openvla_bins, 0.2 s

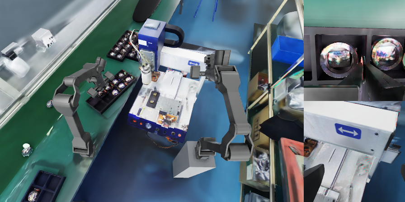R 276 -156 781, 2 -32 95, 100 2 -1, 86. L -317 -77 1001, -8 35 93, 59 -74 33, 1. Camera 875, 0 -51 -86

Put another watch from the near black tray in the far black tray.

128 128 128 128 128 128 254 128 119 113 128 128 128 0
